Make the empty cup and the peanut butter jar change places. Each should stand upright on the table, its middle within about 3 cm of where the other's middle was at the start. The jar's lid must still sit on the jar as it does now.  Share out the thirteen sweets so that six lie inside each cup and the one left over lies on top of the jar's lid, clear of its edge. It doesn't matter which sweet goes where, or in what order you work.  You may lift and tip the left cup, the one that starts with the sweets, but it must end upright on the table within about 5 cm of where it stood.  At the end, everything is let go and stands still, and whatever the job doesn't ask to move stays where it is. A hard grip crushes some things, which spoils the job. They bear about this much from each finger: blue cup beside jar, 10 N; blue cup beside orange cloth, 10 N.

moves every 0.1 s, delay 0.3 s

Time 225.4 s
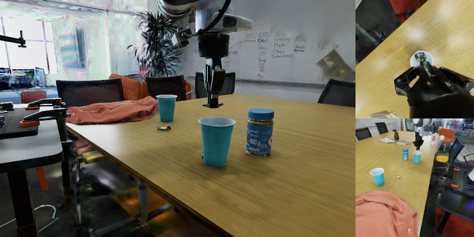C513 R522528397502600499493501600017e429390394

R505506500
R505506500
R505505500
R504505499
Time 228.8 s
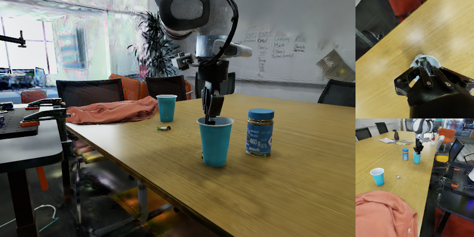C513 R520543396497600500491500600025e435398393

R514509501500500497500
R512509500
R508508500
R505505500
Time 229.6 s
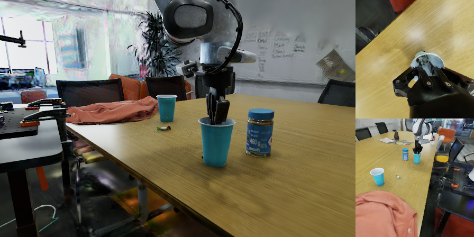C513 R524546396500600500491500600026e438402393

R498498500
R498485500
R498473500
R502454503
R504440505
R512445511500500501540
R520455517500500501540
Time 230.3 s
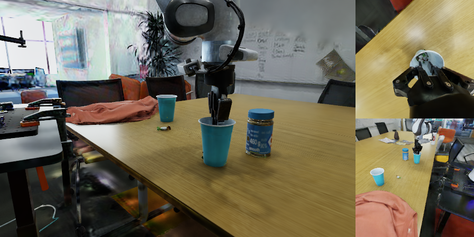C513 R526542397502600500491500600026e436400393

R526469520500501502540
R531483522500501502540
R535491522500502502540
R539497522500502502533
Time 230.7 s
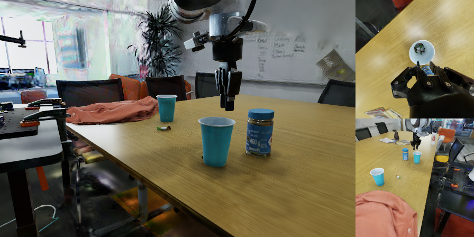C513 R533527400504600500489500599047e434396394

R540502521500502502524
R539505519500502502515
R535507516500502502506
R530507513500503502500
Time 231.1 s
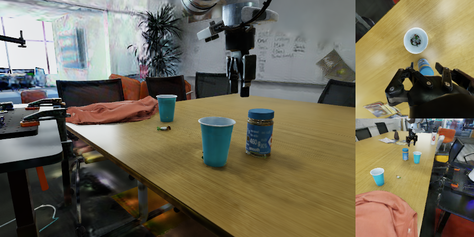C513 R543522407505600500489500599082e436401397

R524506510500503502500
R519507507500503502500
R515508505500502502500
R512508504500502502500
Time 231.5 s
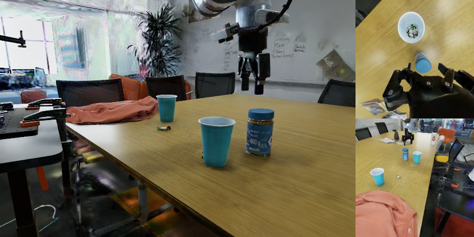C513 R552523412505600501489500599087e441409399

R509508503500502502500
R508508503500503502500
R507508503500503502500
R507507503500503503500
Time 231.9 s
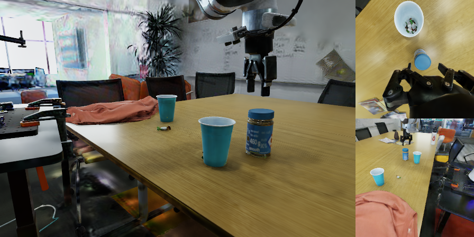C513 R556525414506600501489500599087e443414400

R504506502499502503500
R502504501499502502500
R501503500500503502500
R499501498499503502500
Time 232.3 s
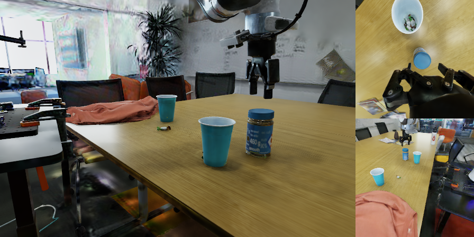C513 R559527415505600501489500599087e444418400

R499501497499503502500
R498501497499503502500
R499501497
R499501497
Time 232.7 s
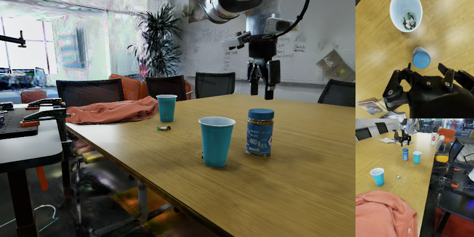C513 R559527415505600501489500599087e445419401

R500501497
R500501497
R500500497
R500500497
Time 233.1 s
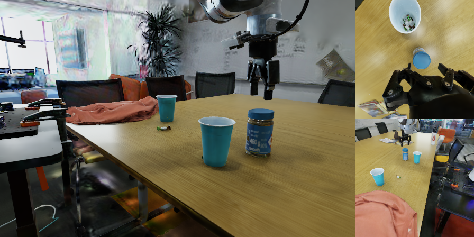C513 R559527415504600501492500600087e445420401

R500499498
hold
hold
hold
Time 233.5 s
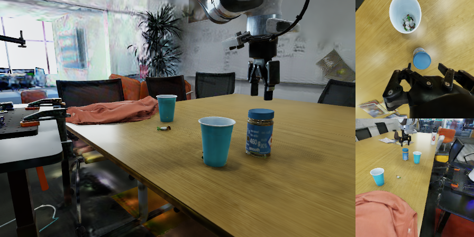C513 R559527415504600500492500600087e445420401

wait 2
R500502500
R500505499
R501512499
R501518498
R502526499
R504530500
R506531501
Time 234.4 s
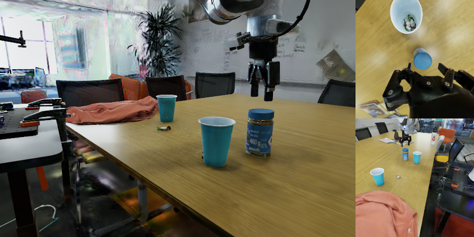C513 R559529414503600500492501600087e445421401

R507531501501499497500
R509527501501499497500
R509523501501499497500
R509515502501499496500
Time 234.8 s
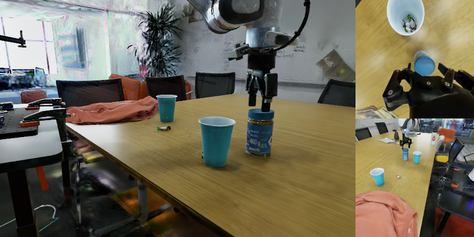C513 R557538414501600499492501600087e447426401

R509509502501499496500
R508505502501499496500
R508502502501499497500
R507501502501499497500
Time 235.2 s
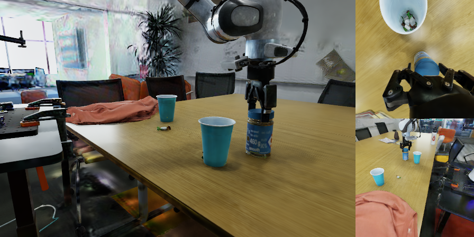C513 R557543414501600499492501600087e447430401

R507502502501499497500
R506503502
R505503502
R503502502501499499460
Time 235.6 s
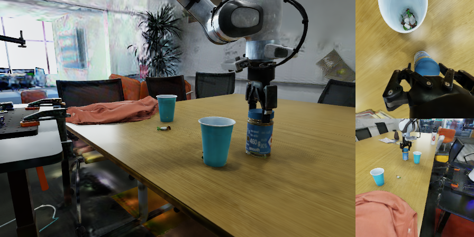C513 R558543414502600499492501600087e447430401

R502501501501499499460
R501500501501499500460
R500500500500499500460
R500500499500499500460
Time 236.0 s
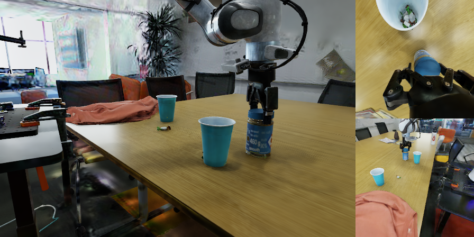C513 R559544414504600500492500600076e448431401

R500500499500500500460
R500500499500500500460
hold
hold
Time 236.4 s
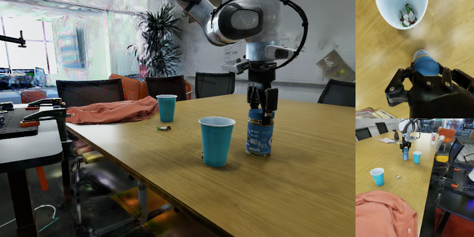C513 R559544414504600500491500600074e448431400

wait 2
R500489499
R500479499
R500468500
R499457501
R498460502
R494466503
R490476502
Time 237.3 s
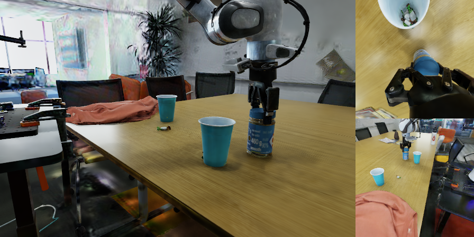C513 R561541413505600500491500600074e447430400

R488483502500500503490
R487486502500500504490
R487485502500500503490
R489485502
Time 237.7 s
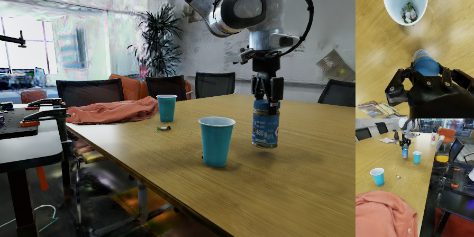C513 R563537414507600500491500600074e447428400

R492486503
R494490502
R496496501
R498501501
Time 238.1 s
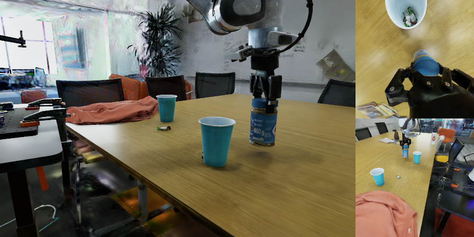C513 R560534414505600500491500600074e446425400

R500504501
R502504501
R504503501
R505501501
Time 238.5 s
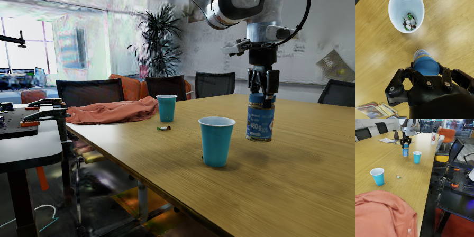C513 R558532414504600500491500600074e446422400

R506501501
R506501501
R506501501
R506501501
R505501501
R505502500
R504503500
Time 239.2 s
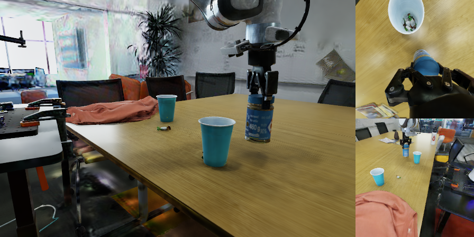C513 R558532414504600500491500600074e446422400

R503503500
R502503500
hold
hold
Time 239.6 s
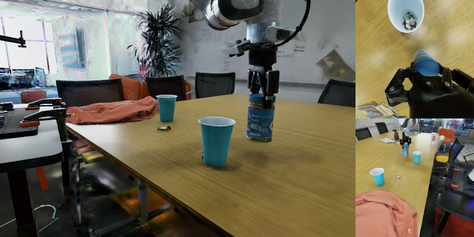C513 R559533414504600501491500600074e446423400

hold
hold
hold
hold
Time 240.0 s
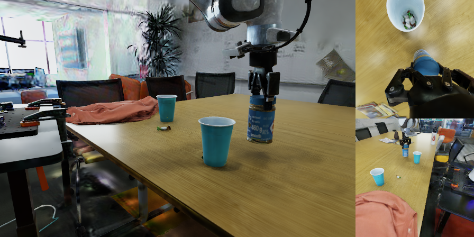C513 R560533414505600501491500600074e446424400

R497499503
R495499506500499501490
R490499514500497501490
R486499521500496501490
R479499531500494501490
R473499537500493501490
R474497529500494501490
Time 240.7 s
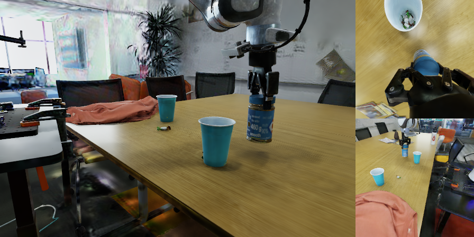C513 R559533417505600501490500600074e446424401

R471494529500494501490
R469492530499494501490
R468491530499494501490
R465492534499493501490
